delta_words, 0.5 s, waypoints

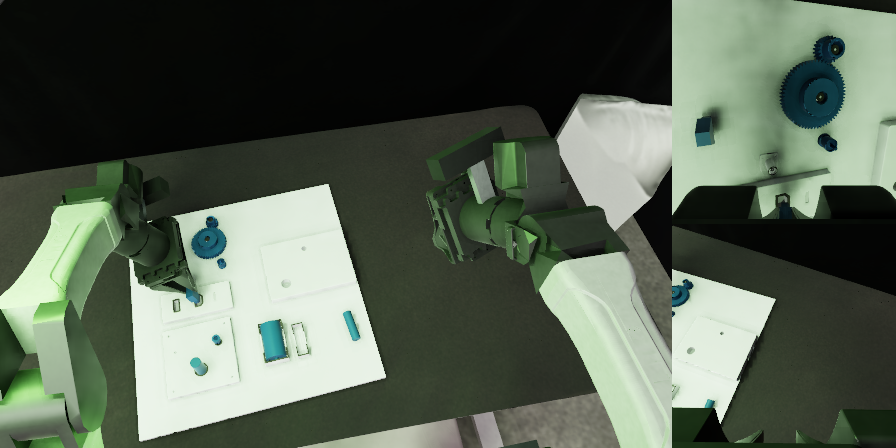R 155 628 349, -38 72 58, 84 2 54, 28. L -244 780 338, 26 95 16, 93 -29 24, 9. Camera 827, 0 86 51, 100 0 0

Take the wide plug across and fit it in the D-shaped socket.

R tipaway 0 L right 1 down 7 near 1 tipnear 1 cw 1 close 9
